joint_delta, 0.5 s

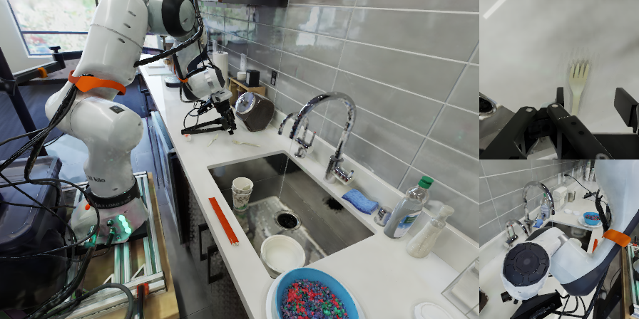R joints 40 33 4 -108 -42 139 111, 514 391 235, 34 -24 -91, 59 81 1, 56. Camera 105 -601 774, 35 76 -55, 92 -39 5

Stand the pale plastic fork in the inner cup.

R499499501502501493498499
